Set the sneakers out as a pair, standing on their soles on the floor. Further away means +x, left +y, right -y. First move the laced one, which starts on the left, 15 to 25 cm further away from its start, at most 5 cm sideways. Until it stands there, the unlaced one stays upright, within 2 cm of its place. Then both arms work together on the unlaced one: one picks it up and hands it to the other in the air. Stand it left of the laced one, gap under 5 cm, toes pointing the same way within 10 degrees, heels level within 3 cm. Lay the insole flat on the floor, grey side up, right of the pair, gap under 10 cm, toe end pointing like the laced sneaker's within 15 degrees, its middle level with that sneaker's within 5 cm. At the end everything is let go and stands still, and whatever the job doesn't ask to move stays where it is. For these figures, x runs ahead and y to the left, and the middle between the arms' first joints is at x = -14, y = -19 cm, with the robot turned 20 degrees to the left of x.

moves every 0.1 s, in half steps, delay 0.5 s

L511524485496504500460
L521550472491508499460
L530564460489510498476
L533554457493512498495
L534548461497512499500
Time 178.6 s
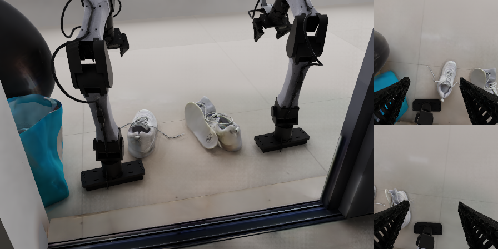C534 R577619574485591540595502532094 L432618526486590542594500533094

L534550461497512499500
L532554462495510498500
L533556463493510498500
L533556463492510497500
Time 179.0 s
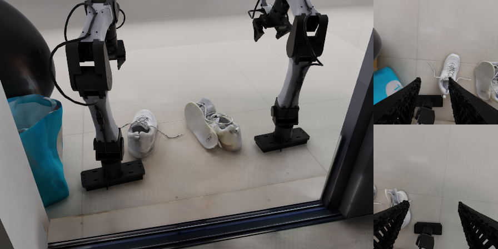C534 R577619574485591540595502532094 L435630520488594532596503528051

L531560464494508496500
L529560465497506497500
L528556468499506496500
L521536481
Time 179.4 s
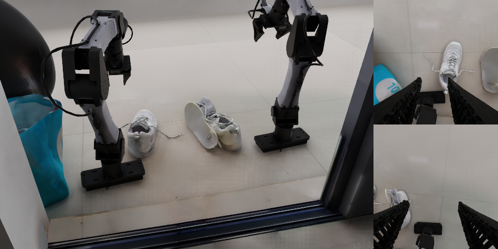C534 R577619574485591540595502532094 L441641513490596526598505520051

L515530490506500498500
L512526493507498497500
L512528491506498498500
L506522493506496500500
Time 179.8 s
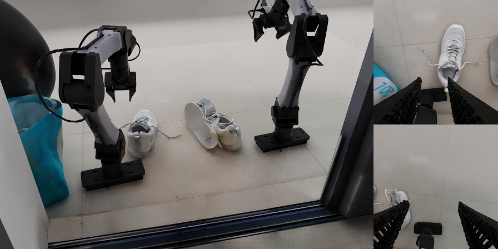C534 R577619574485591540595502532094 L445653506492598519599505513051

L505516496506496500500
L504512499506496500500
L503510497506496500500
L503510497506498500500
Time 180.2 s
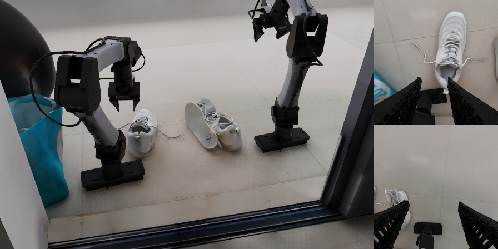C534 R577619574485591540595502532094 L448659503493598519599505512051

L502510495507498502500
L500508496507498502500
L499502498505498502500
L496496501505496502500
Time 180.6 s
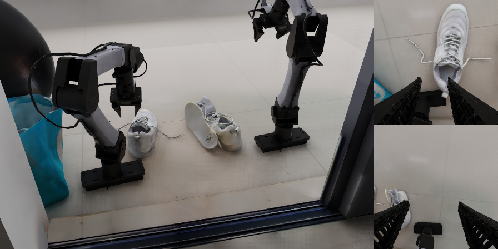C534 R577619574485591540595502532094 L449663502494598519599504513051

L494494502505496502500
L494494500
L494494500
L493494498
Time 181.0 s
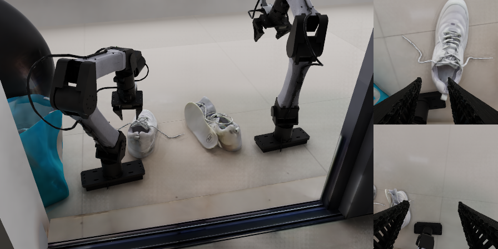C534 R577619574485591540595502532094 L450665501494598519599503513051

L493496498
L495496498
L495500498
L497502497
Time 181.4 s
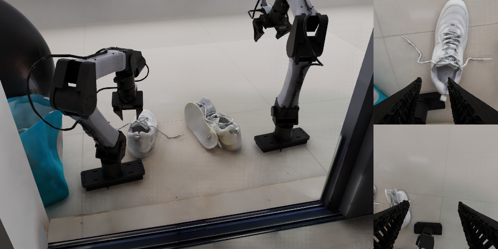C534 R577619574485591540595502532094 L450665502495598520599503513051

hold
hold
hold
hold
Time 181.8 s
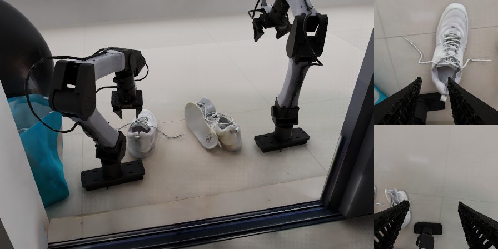C534 R577619574485591540595502532094 L449664502494597522599503514051

L502512495485502500500
L503524492471502496500
L505538490459504495500
L509538490456504492500
L510538494468506491500
L512530497483506489500
L511528500492506490500
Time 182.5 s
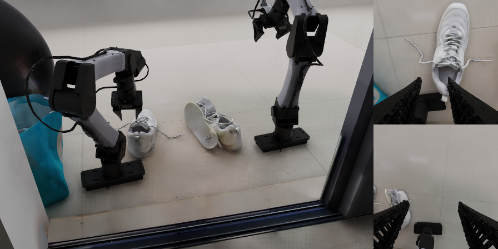C534 R577619574485591540595502532094 L449666502492598519599505514051

L509532501494504491500
L509530501495504493500
L508526503497502493500
L509524505497502493500
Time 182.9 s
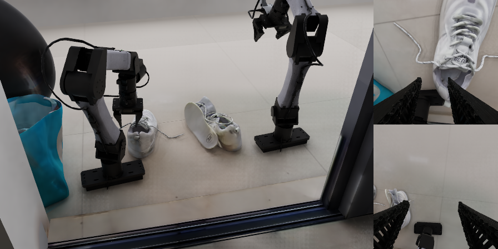C534 R577619574485591540595502532094 L449673500492600501599508513051

L508526503495502493500
L507526502495502493500
L507526502495502493500
L507520502495502493500
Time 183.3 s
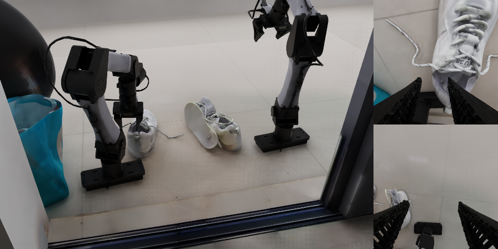C534 R577619574485591540595502532094 L449677500493600500599507513051

L507514502495502493500
L507510502495502493500
L506508498495502493500
L507508497495502493500
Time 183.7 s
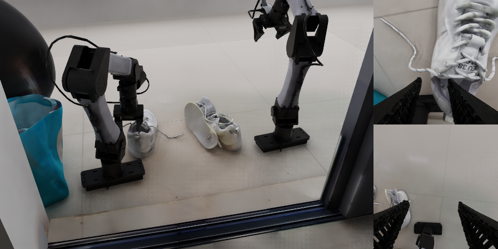C534 R577619574485591540595502532094 L449680500493600500599507513051

L507508495495502493500
L506506498496502495500
L504504499
hold
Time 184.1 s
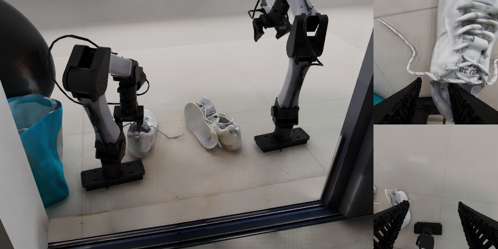C534 R577619574485591540595502532094 L449681501493600501599507513051

hold
hold
hold
hold
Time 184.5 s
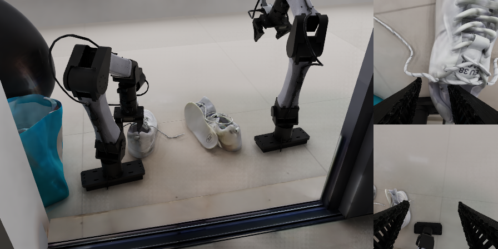C534 R577619574485591540595502532094 L449682500496600499599505512051

L500500500500500500460
L500500500500500500460
L500500500500500500469
L503500501499500498482
L503500501499500498483
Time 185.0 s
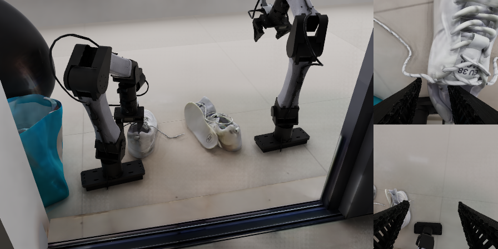C534 R577619574485591540595502532094 L450682500496600498599504512051

L503500501499500498483
hold
hold
hold
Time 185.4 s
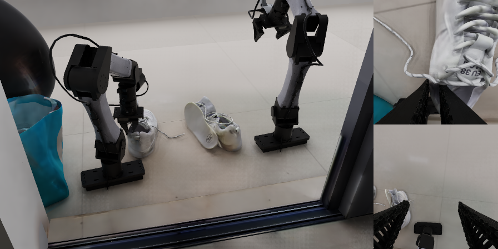C534 R577619574485591540595502532094 L449682500495600498599505512018

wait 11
R489514478499486498500 L501472514
R479528457499470496500 L498444529
R477526457499470496500 L498444529
R472516455506464498500 L487460550
R467514455508460499500 L480482559500502506490
R469520454504462499500 L477494561497504510490
R467520453504458499500 L478492575503504507490
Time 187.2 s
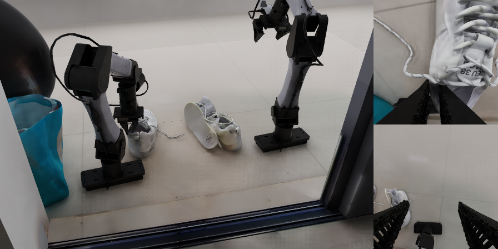C534 R577623572485592536594502535094 L450680501497600497599503512018

R465522454504456500500 L478488586507506508490
R467522455504460500500 L477488584509504507490
R467520453504460500500 L479490590509504507490
R464520452506458500500 L481492593509504507490
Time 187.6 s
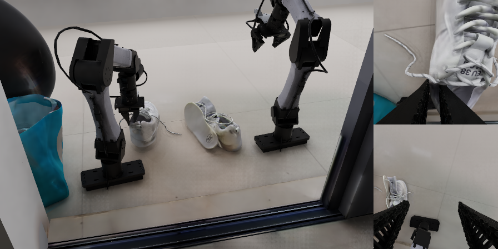C534 R574627564482593532587499550094 L450677510499600495599501513018

R467520455504460500500 L481492589509504507490
R466524451503458501500 L493496586509504507490
R465528449503456501500 L506498586507504508490
R469524454503462501500 L509498574507502508490
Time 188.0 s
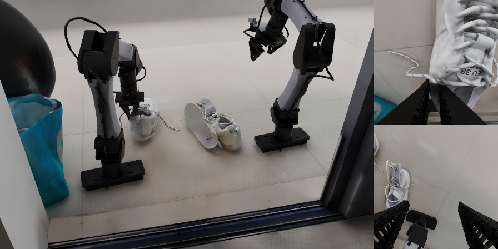C534 R570632557479594528576498565094 L448678521499600494599501512018

R467526449503460501500 L514498563507502508490
R465528443503456501500 L520498550506502509490
R461538434502448499500 L519502544506500509490
R462540431501448497500 L515508537506498509490
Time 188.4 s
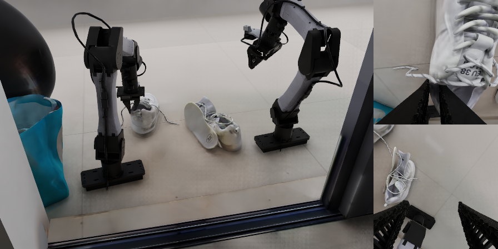C534 R566637549476594522561497579094 L448679534500600495599501511017

R461540434501448497500 L505506519504498509490
R464540435501450497500 L501504514504498509490
R467542438501452497500 L499500513506500509490
R467542438503452497500 L499500513506500509490
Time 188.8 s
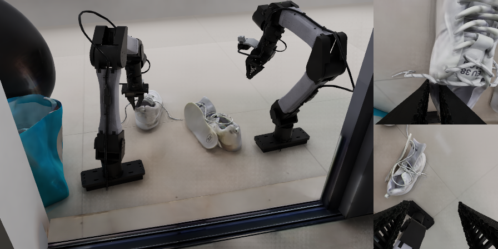C534 R561642539473595515541497591094 L452681543500600496600501509017

R468542440503454497500 L497500514506500509490
R466542440503456497500 L497500514506500509490
R477526464502476499500 L497500514505500507490
R477524468502480499500 L496498512504500505490
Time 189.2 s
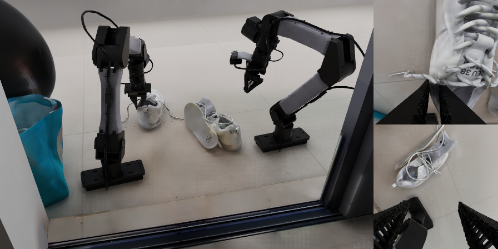C534 R554650527473596505512499599094 L453682543499600496599501510017

R478524472502480499500 L497500508
R477530464501476497500 L498500505
R485522478499486498500 L498498505
R486518482499490498500 L498498505
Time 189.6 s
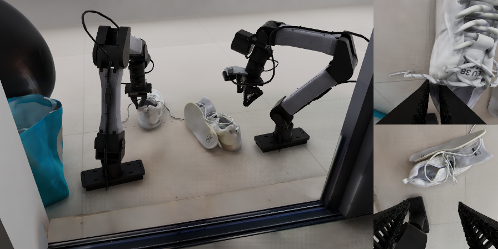C534 R550656516476597496482499598094 L453682544498600496599503510017

R487516484499490498500 L498498505
R488518481499488498500 L497498503
R491518482499492498500 L497498503
R492516486499492498500 L497498503
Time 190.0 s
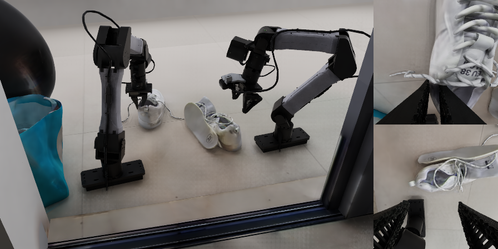C534 R547659511476597494470498595094 L453682544497600496599503510017

R492514486499492498500
R492514486501494497500
R494514485501492497500
R496512491
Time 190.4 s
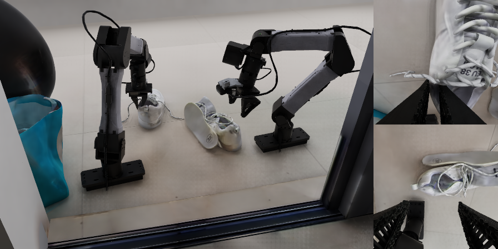C534 R545661509478597492464499593094 L453682544497600497599503510017

R499510496
R500508500
R502506499
R504506499
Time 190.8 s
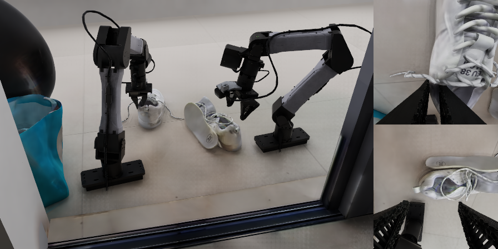C534 R544663506479597491458500591094 L453682544497600497599504510017

R504506499
R504506499
R502504499
hold
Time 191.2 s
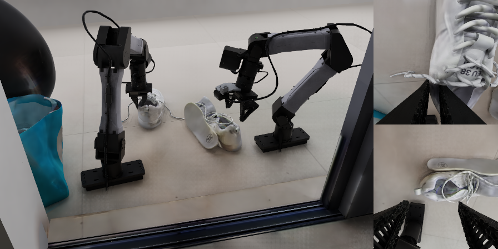C534 R543663506479597491457499590094 L453682545497600497599504510017

hold
hold
R494520491 L500500500500500500532
R491540482500502500500 L500500500500500500532
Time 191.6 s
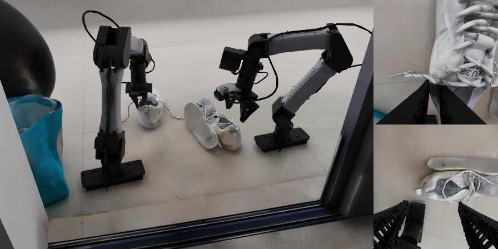C534 R544664506480598491458500591094 L453682545497600497599504510017

R490544485 L499470498500500500525
R484534493 L500442494
R481516501500504506500 L500430494
R481516501500502506500 L500418485498500501500
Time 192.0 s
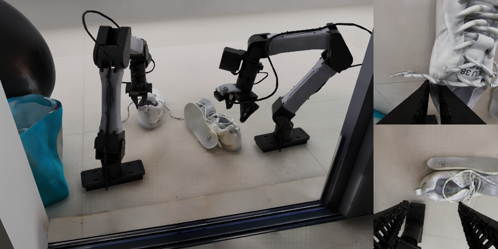C534 R544665505480598491458500591094 L453682545497600497599504510023

R487520499 L501412474501500502500
R489518498 L500422466
R489518498 L504422462506500504500
R487516499 L506432461509502505500
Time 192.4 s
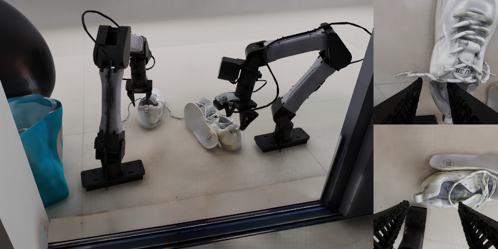C534 R543672503482598491458501591094 L453676548497600501599503510048

R489518500 L506438461510502505500
R491510499 L501458463506500504500
R491508499 L500468466504498505500
R491506499 L500478466502498506500
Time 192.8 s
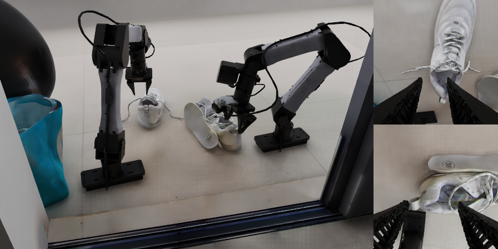C534 R542675503482598491458501591094 L454666550497600508599502510048

R496508500 L500482468502500506500
R496508500 L500482468
R496506500 L496484467501498504500
R496506500 L497488469500498504500
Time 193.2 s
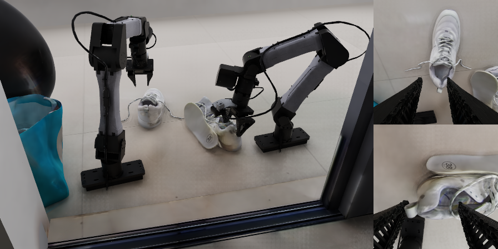C534 R541677503481598491459500591094 L455657550497598518600502510048

R496506500 L498488468501500504500
R496506500 L499488470
R498504501 L497494471
L496500474
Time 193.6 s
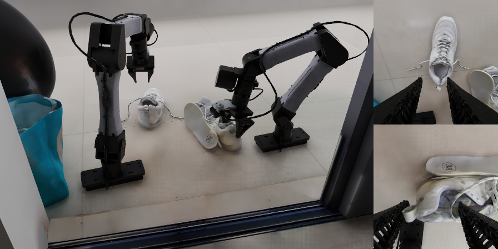C534 R541679502481598491459500591094 L456653550496598522600502509048

L496502474
L496502474
L496502474
L496502474
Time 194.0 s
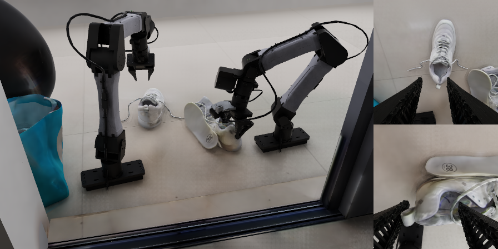C534 R540680502481598491459500591094 L457651549495597525600502509048

L497504475
L497504482
L497504488
L497504493
L498504494
L499504496
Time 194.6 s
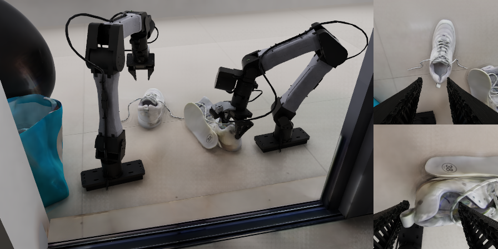C534 R540680502480598491459500591094 L457650548495597525600503509048

hold
hold
hold
hold
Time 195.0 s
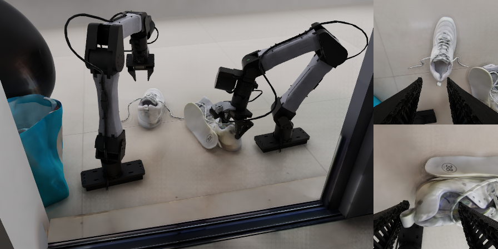C534 R540680502480598491459500591094 L457650546494597524599503509048

R500500500500500500460
R500500500500500500460
R499500503500500500460
R498500501500500500460
R501500497497500499460
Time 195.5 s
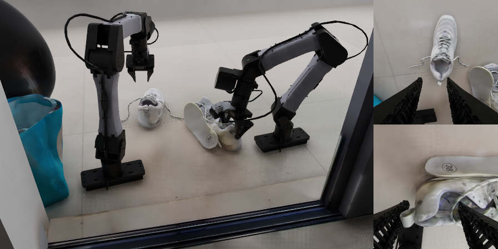C534 R540680502480598491459500591094 L456651546494597523599504509048

R501498497497500499460
R501500497497500499460
R501500497497500499460
hold
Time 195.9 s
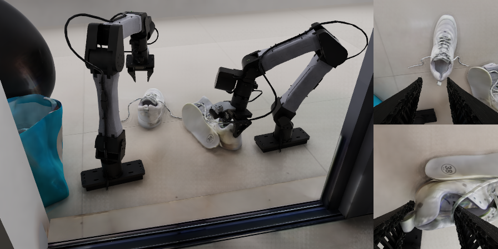C534 R540680503480598492458499591071 L456651546494597523599504509048

hold
hold
hold
R500498496
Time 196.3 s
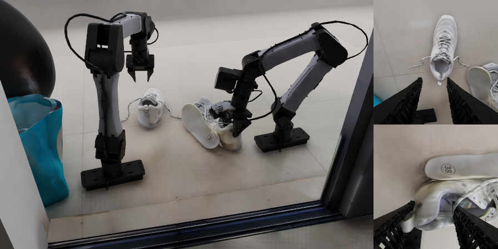C534 R540680503480598492458499591070 L456651546494597523599504509048

R500498496
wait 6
R512486508 L519490495506498498532
R524476518498504501490 L538480487509496496532
R537468528500510500490 L553472481512496493517
R545464538502514499490 L559466481516494492500
R518450534513512499490 L555468483516490492500
R479432528522506506490 L554472485514490492500
R463438521523500510490 L536482494510490494500
R444444522529504512490 L530486499510490494500
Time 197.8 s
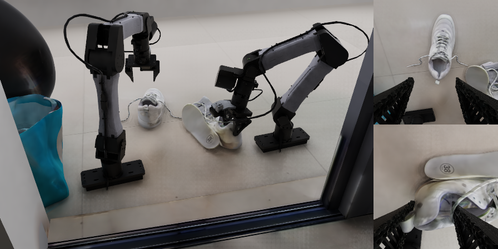C534 R541678504479597490462501592070 L461649544496597525600502509079

R438454522531508507490 L528484500510490494500
R424448519533508508490 L533478498513492495500
R430450525529508514490 L530480501511494496500
R424456530530512516490 L529478502513494495500
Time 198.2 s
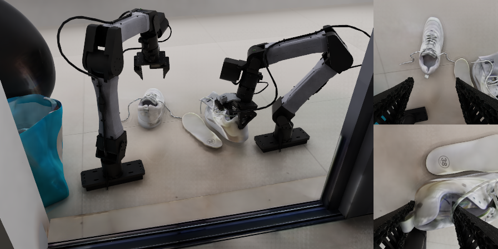C534 R543670505479597491466502594070 L470644540499595531599498510080

R415466529532514515490 L529476504513492495500
R396470526534514515490 L537472501516494492500
R410470527529512519490 L532472505514494492500
R402470530528514521490 L530470505516494492500
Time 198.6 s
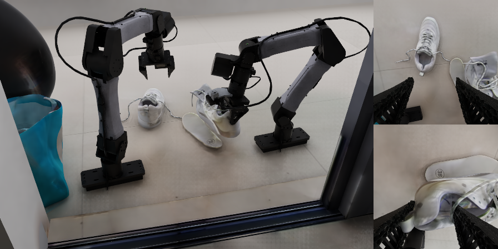C534 R535665504480598497465496594070 L475643538499594533599496512080

R396470530528514523490 L533470508516492492500
R384474526530514521490 L539466506516494492500
R399474527528512523490 L536466510516494492500
R408472528527510524490 L523468515516494492500
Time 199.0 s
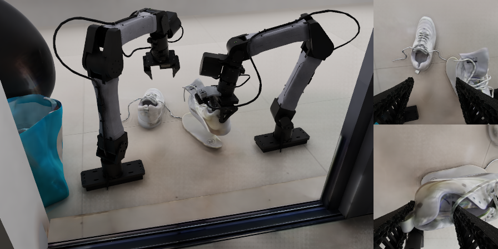C534 R525664503483598504468490594070 L479642536500594535599495514080

R417470530526510522490 L514470518514494492500
R419472529525510520490 L510472520512496493500
R427472527525508520490 L510472520512498493500
R437474527525506520490 L510472520513498495500
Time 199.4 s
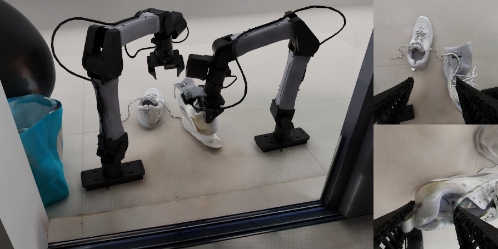C534 R514664503482598510472485595070 L483641534500593537599494515080

R444472526524506518490 L512472519513498495500
R444472528523506519490 L511476517511498496500
R444472528523506519490 L509484512509500494500
R448472527523506519490 L505492507
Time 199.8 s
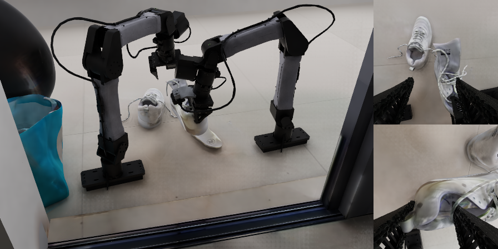C534 R506664503481597513475482595070 L483640534500593538598493516080

R448472527523506519490 L501498504
R454472526522506517490
R459472527522504517490
R465474526522504517490 L499504498
